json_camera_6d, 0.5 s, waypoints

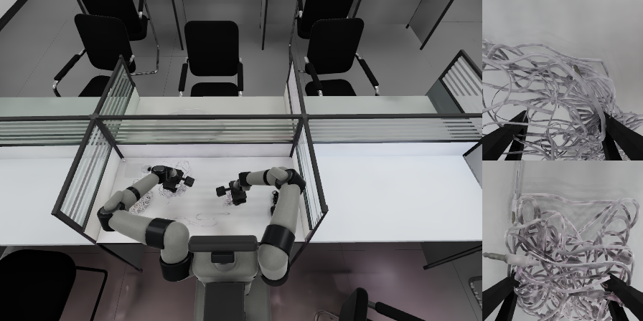R -29 192 1357, -18 56 81, -22 -82 53, 73. L -337 132 1357, -1 54 84, -25 81 -53, 63. Camera 1302, 1 -55 -83
{"right": {"position": [-0.029, 0.192, 1.357], "rotation": [-0.960, 0.082, -0.269, -0.218, -0.821, 0.527], "gripper": 0.073}, "left": {"position": [-0.337, 0.132, 1.357], "rotation": [0.968, 0.217, -0.129, -0.252, 0.813, -0.525], "gripper": 0.063}}

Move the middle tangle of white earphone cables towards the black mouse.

{"right": {"position": [-0.151, 0.186, 1.362], "rotation": [-0.961, 0.072, -0.266, -0.211, -0.814, 0.541], "gripper": 0.066}, "left": {"position": [-0.427, 0.129, 1.345], "rotation": [0.970, 0.207, -0.125, -0.242, 0.807, -0.539], "gripper": 0.057}}
